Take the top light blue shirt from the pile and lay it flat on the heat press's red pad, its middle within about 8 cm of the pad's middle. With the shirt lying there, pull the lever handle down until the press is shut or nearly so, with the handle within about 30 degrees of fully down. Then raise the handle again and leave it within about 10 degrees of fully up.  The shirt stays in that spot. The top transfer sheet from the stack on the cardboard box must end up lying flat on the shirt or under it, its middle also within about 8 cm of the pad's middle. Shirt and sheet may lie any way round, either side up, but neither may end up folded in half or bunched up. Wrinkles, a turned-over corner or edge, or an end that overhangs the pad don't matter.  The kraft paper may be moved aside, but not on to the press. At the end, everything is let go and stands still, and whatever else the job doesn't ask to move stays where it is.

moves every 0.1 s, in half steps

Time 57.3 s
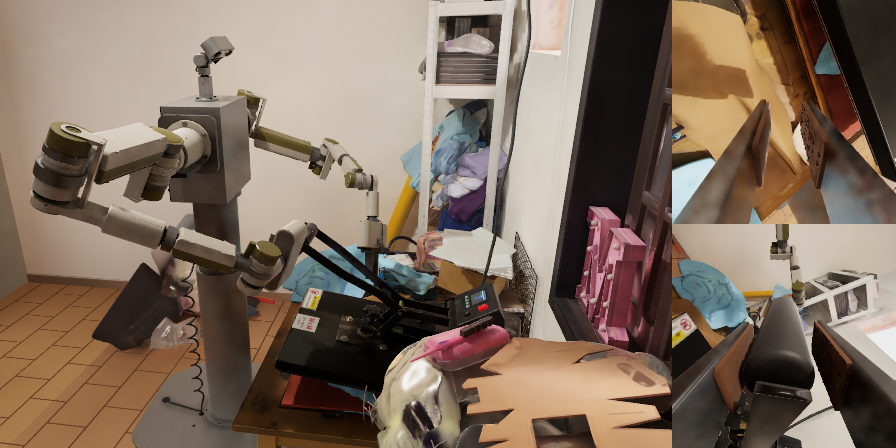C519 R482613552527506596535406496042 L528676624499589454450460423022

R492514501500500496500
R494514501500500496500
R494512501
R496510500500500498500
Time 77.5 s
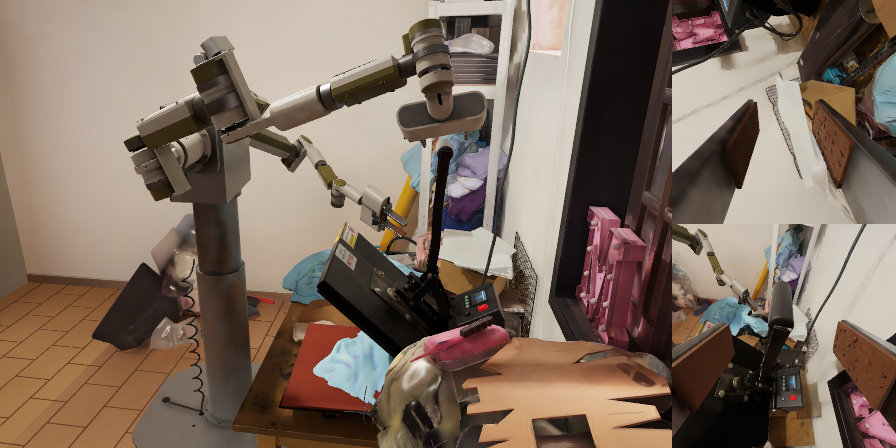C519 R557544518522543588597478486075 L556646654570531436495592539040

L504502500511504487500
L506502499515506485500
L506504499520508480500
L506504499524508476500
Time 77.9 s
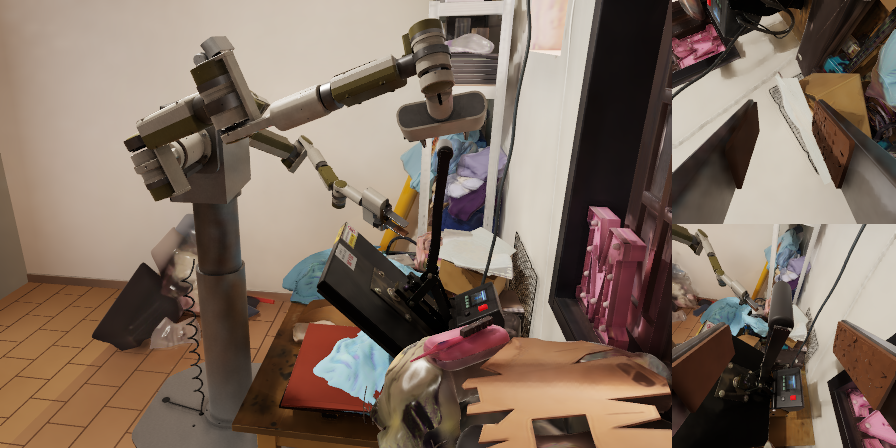C519 R557544518522543588597478486075 L557646654571530436509586551040

L508504499526510474500
L508504497528512472500
L510506499532512469500
L510506499533512467500
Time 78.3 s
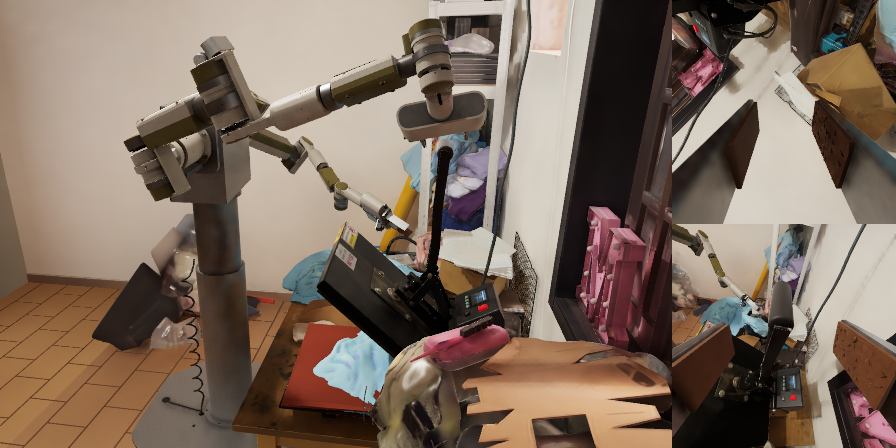C519 R557544518522543588597478486075 L559647653572529437532567567040

L510506497535512465500
L510506497537514463500
L510506497539514461500
L510506497541514460500
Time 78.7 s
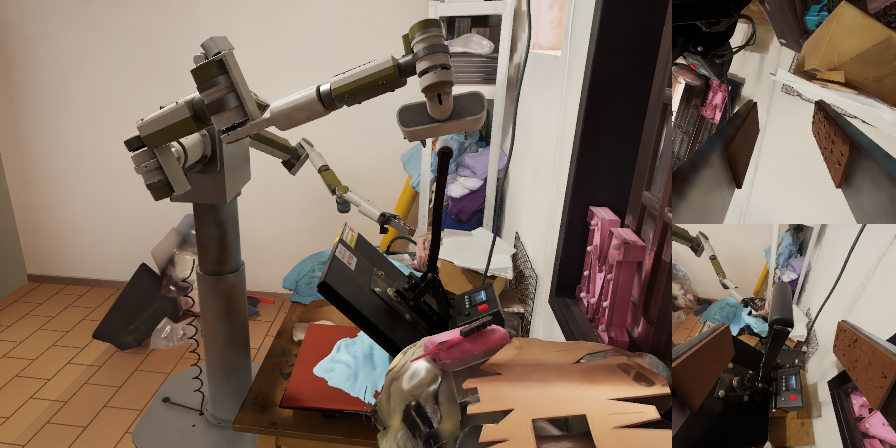C519 R557544518522543588597478486075 L561648653573526437554533577040

L510508495541514460500
L510508497543514460500
L510508497545514458500
L510508497543514458500
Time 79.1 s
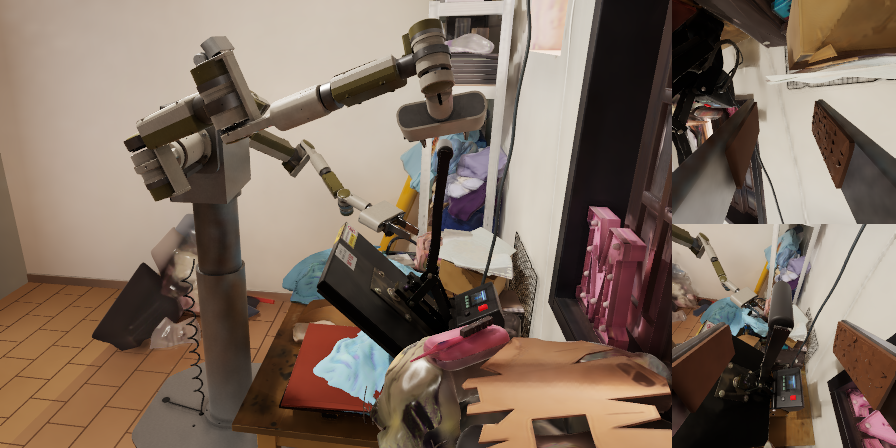C519 R557544518522543588597478486075 L564650653574524438566487574040

L508508495543514460500
L508508495545514460500
L508508495543514460500
L508508495541514460500
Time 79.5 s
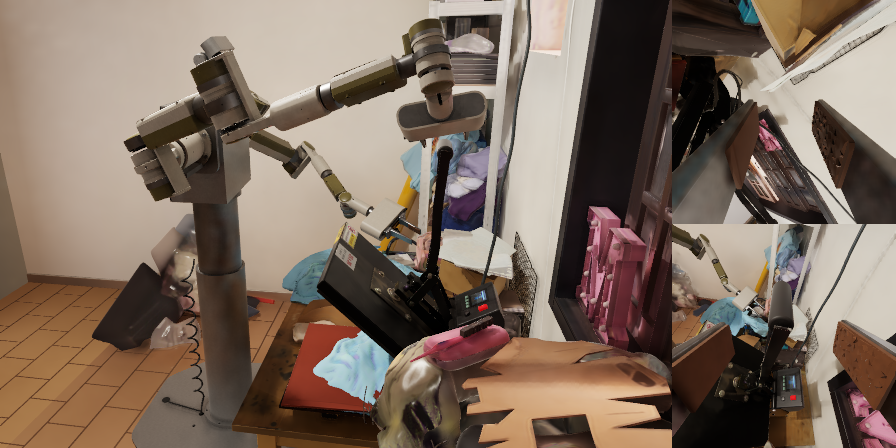C519 R557544518522543588597478486075 L565652652575522438563445556040

L506508496541512462500
L506508496541512462500
L506508496537512465500
L506508496535510467500
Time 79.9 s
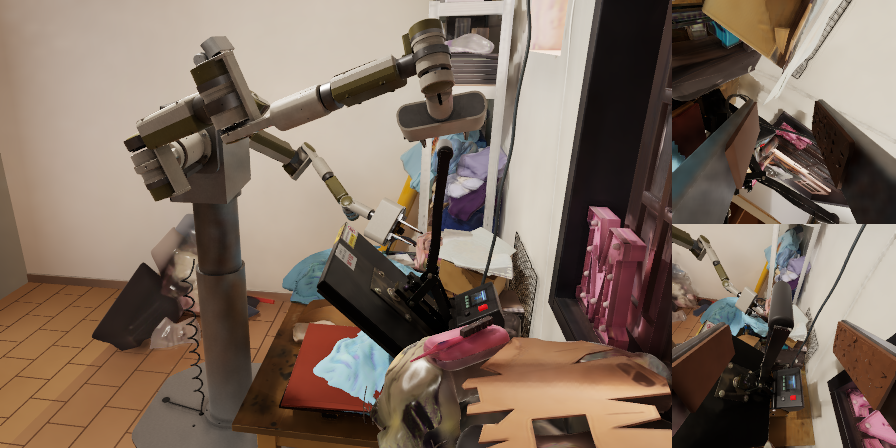C519 R557544518522543588597478486075 L567653651575520438547416529040

L504506496534508469500
L504506496532508471500
L502506496528508476500
L502506496526508478500
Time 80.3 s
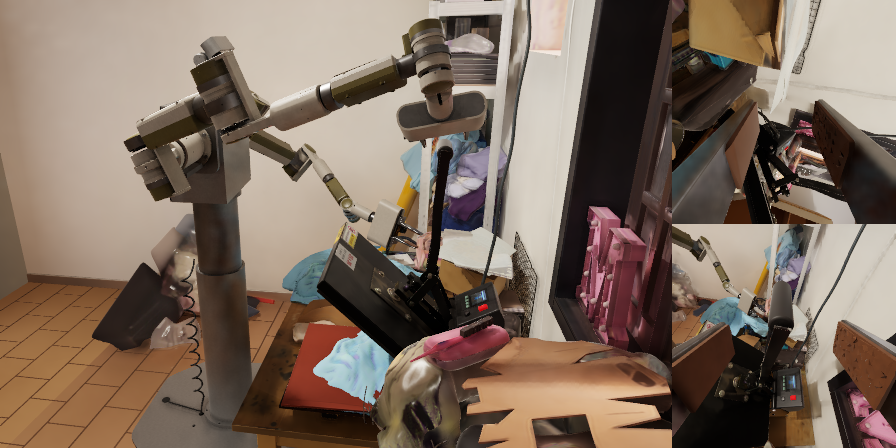C519 R557544518522543588597478486075 L568655651576520438529404505040

L502506496522506480500
L502504498517506483500
L502504498513504487500
L502502498511502491500
